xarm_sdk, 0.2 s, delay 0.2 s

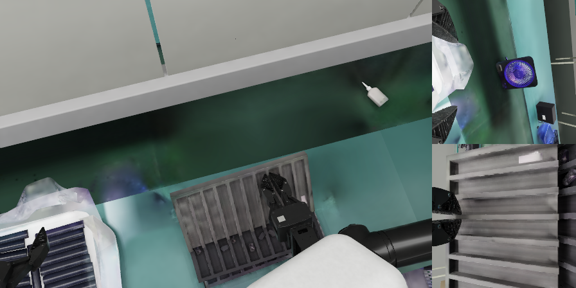R 350 -89 169, 86 4 -52, -5 100 0, 4. L 378 459 233, 77 -28 -57, -34 -94 0, 92. Camera 168 89 1128, 29 -8 -95, -26 -97 0
right.set_servo_cartesian([350.4, -88.9, 168.8, 180.0, 59.0, -177.2])
right.set_gripper_position(39)
left.set_servo_cartesian([378.3, 459.1, 233.1, 179.8, -55.3, -20.0])
left.set_gripper_position(850)

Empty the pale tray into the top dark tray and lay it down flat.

right.set_servo_cartesian([377.3, -88.2, 169.9, 180.3, 53.1, -176.8])
right.set_gripper_position(0)
